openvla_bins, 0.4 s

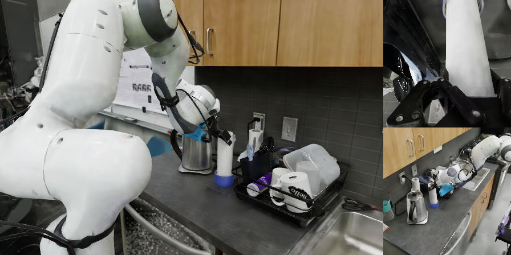R 144 60 1076, 60 62 49, -51 -18 84, 60. Camera 520, -1 -97 -25

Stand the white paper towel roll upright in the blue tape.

125 136 128 130 129 126 57
